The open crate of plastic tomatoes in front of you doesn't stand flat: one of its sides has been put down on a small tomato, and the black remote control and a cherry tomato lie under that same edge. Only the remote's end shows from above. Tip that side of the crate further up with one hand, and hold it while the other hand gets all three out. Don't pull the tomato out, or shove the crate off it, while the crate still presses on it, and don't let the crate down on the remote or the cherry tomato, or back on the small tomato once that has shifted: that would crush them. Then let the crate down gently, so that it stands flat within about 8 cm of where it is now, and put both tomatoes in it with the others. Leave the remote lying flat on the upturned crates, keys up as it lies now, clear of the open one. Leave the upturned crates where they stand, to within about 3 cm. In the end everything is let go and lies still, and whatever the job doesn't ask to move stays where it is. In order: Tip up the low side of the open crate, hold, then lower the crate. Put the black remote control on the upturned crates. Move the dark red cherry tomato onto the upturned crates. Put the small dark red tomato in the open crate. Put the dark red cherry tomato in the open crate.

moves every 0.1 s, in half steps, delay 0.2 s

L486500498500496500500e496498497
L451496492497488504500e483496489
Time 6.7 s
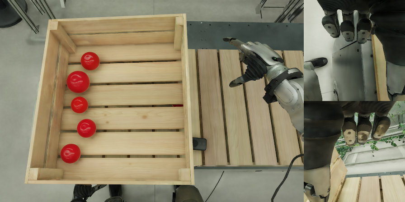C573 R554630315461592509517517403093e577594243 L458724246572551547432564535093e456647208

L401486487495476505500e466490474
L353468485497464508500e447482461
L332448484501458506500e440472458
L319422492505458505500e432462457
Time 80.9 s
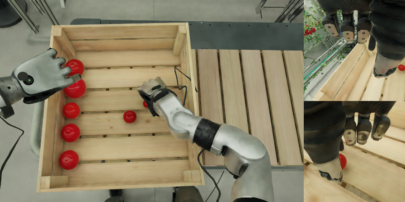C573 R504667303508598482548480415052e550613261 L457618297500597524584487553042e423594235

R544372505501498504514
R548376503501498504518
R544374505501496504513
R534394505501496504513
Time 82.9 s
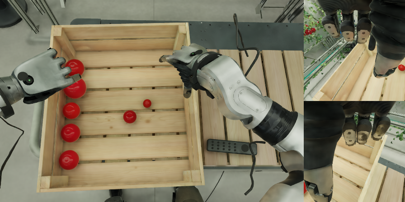C573 R521628305507598483549481415090e566592258 L457618297500597524584487553042e423594235

hold
hold
hold
hold
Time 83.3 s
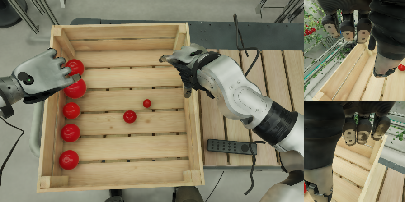C573 R521628305507598483549481415090e566592258 L457618297500597524584487553042e423594235

hold
hold
hold
hold
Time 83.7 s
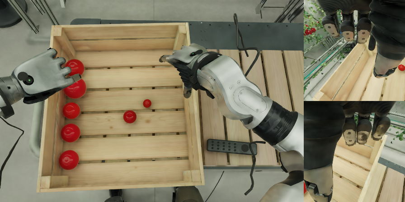C573 R521628305507598483549481415090e566592258 L457618297500597524584487553042e423594235

done
